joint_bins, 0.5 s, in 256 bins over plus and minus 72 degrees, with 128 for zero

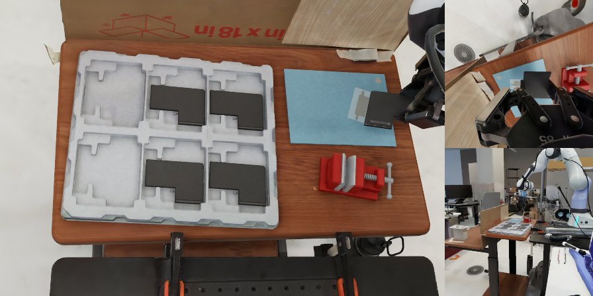R joints -27 28 -1 -115 14 143 -107, 541 -264 86, 6 12 -99, -93 37 -1, 44. Camera 148 200 851, 38 -19 -91, -9 -98 16

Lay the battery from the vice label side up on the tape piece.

111 143 139 143 144 114 111 11
